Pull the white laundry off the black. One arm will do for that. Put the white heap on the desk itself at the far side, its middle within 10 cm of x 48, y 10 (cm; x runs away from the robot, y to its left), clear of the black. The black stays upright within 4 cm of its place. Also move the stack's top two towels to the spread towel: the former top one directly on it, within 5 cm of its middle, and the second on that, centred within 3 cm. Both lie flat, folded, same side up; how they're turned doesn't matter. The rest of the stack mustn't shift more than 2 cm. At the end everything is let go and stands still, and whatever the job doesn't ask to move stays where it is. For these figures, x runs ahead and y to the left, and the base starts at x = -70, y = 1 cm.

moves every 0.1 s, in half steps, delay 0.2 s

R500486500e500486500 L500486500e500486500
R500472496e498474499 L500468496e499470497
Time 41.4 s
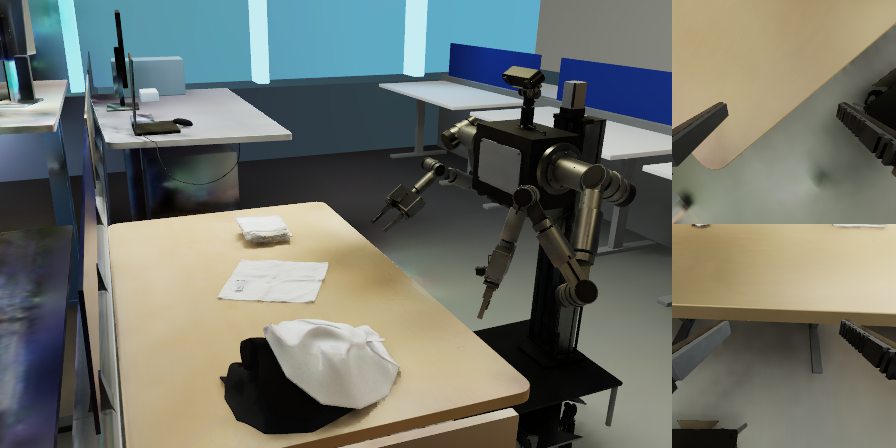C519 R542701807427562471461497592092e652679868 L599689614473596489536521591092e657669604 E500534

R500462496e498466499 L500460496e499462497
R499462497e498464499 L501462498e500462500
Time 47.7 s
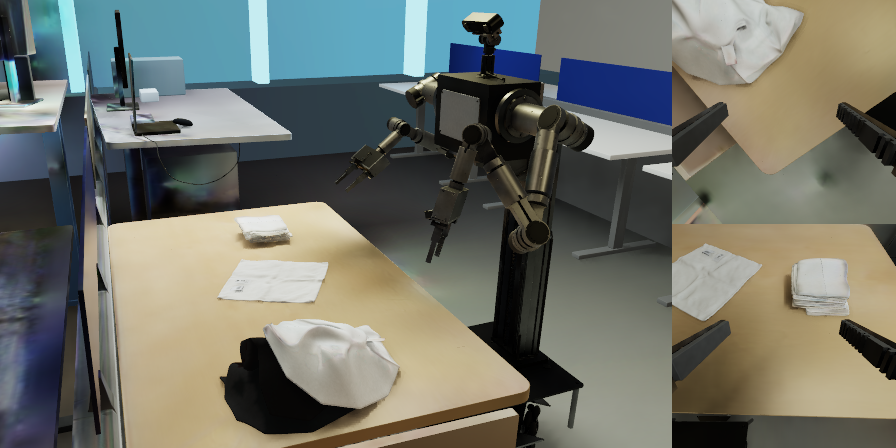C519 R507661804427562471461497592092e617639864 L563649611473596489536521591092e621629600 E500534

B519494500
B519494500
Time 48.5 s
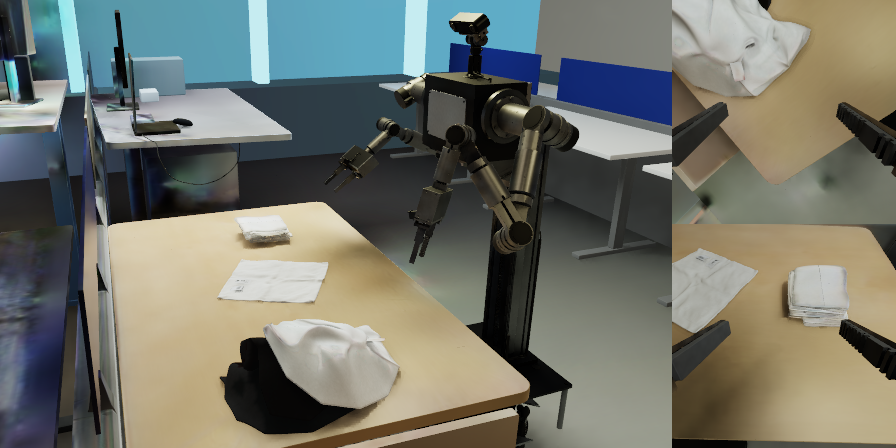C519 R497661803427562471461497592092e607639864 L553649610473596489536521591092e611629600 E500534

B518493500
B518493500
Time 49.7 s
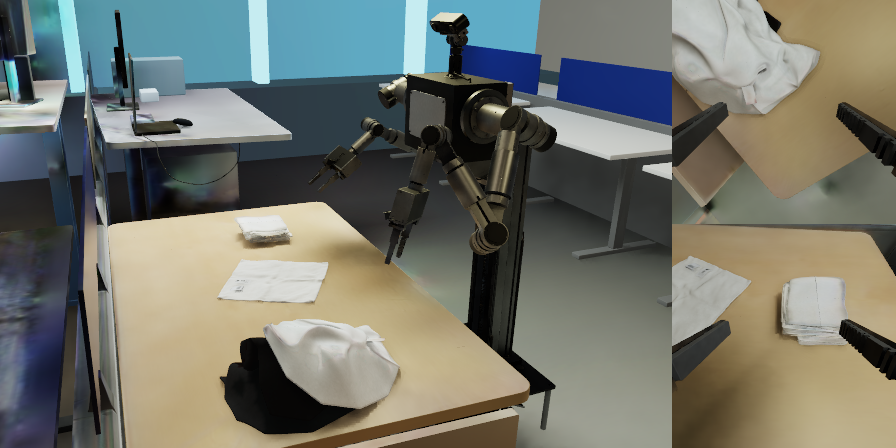C519 R482661802427562471461497592092e592639862 L538649609473596489536521591092e596629598 E500534

B518494500
B518494500
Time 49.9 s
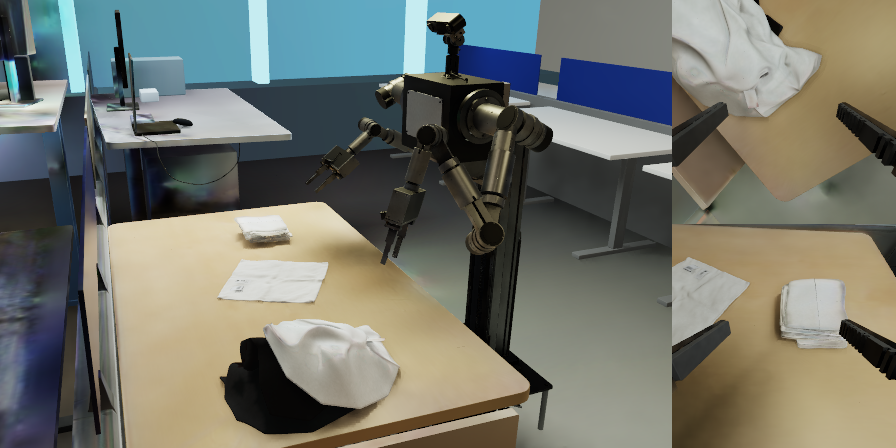C519 R479661801427562471461497592092e589639862 L535649608473596489536521591092e593629598 E500534

B518494500
B518494500
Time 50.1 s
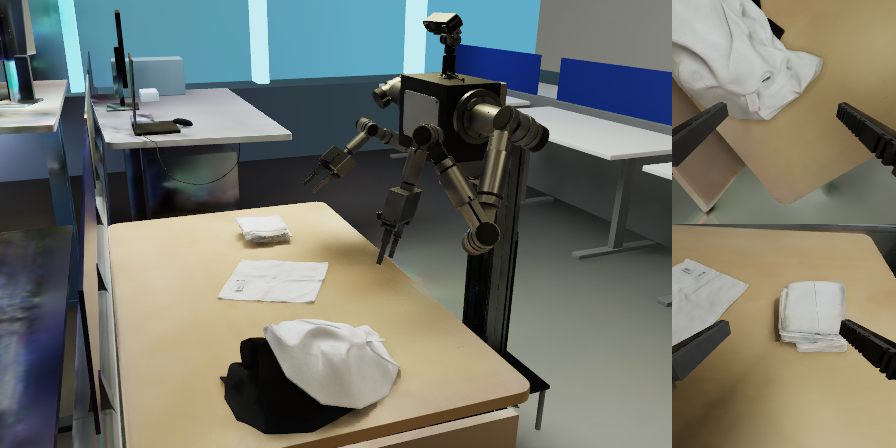C519 R477661801427562471461497592092e587639862 L533649608473596489536521591092e591629598 E500534

B518493500
B518493500
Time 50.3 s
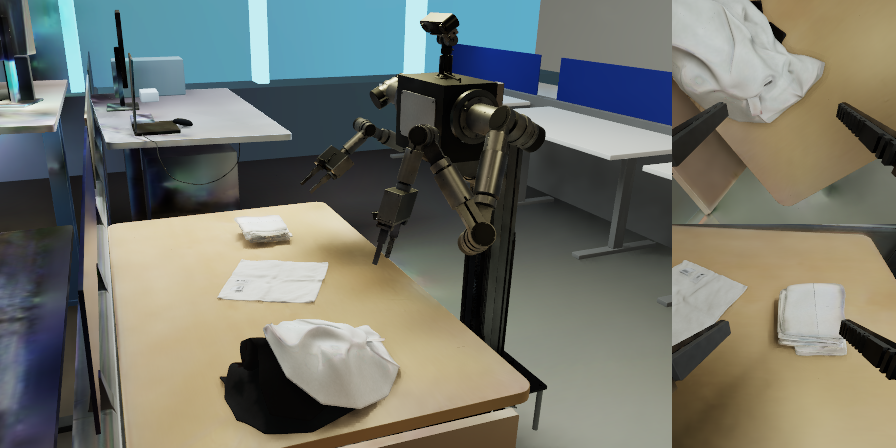C519 R474661801427562471461497592092e584639862 L530649608473596489536521591092e588629598 E500534

B519494500
B519494501
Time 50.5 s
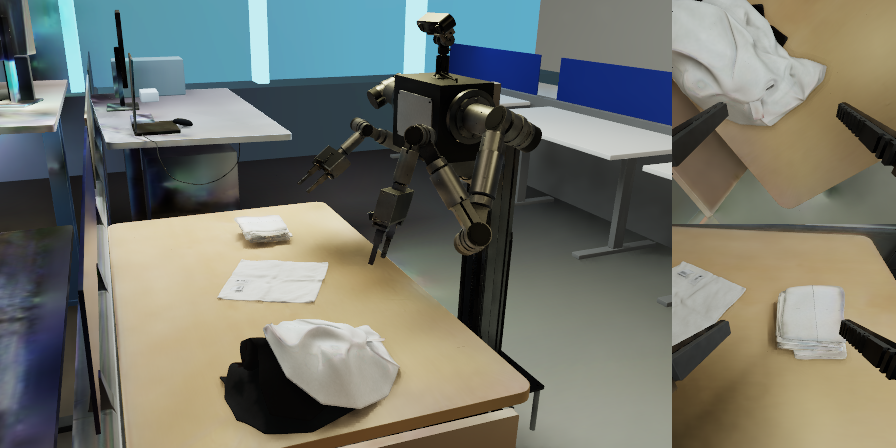C519 R471661801427562471461497592092e581639862 L527649608473596489536521591092e585629598 E500534

B519494500
B518494500
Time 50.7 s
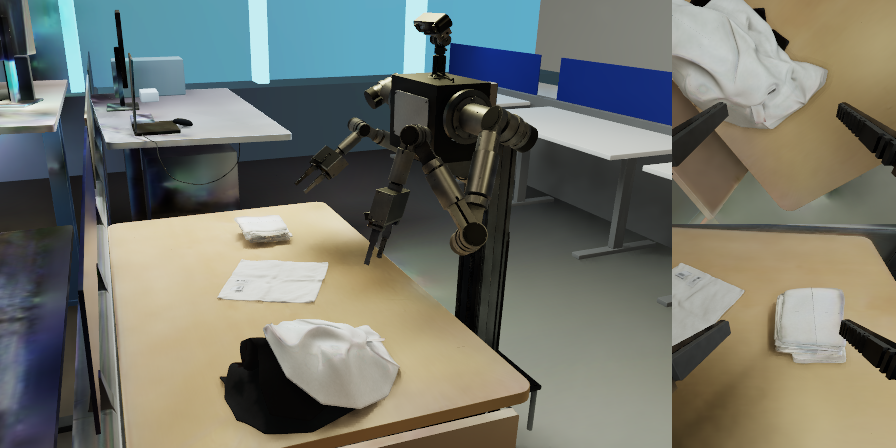C519 R469661801427562471461497592092e579639861 L525649607473596489536521591092e583629597 E500534

B518494500
B518494500
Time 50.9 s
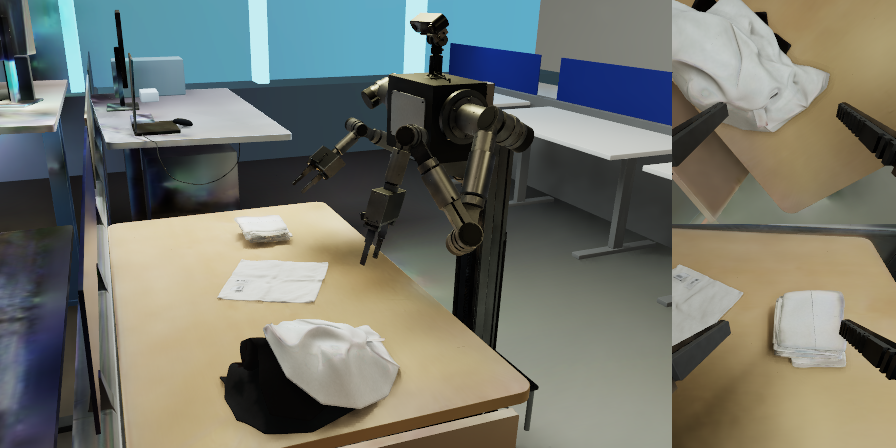C519 R466661800427562471461497592092e576639861 L522649607473596489536521591092e580629597 E500534

B518494500
B518494500
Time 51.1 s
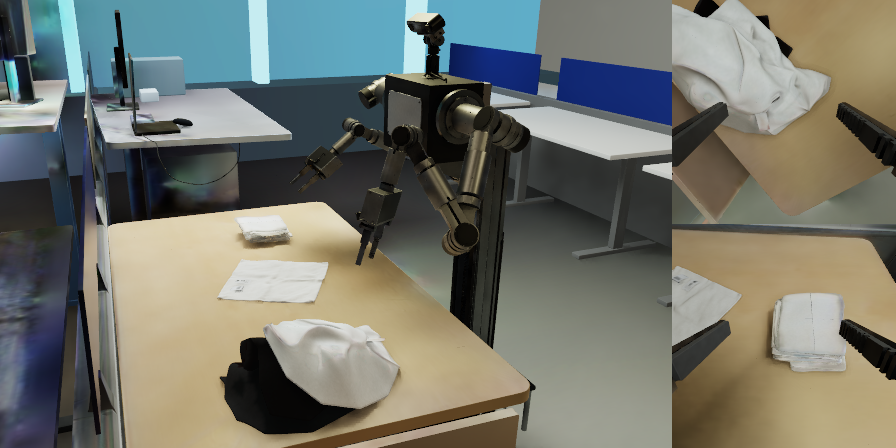C519 R463661800427562471461497592092e574639861 L520649607473596489536521591092e578629597 E500534

B518494500
B518494500
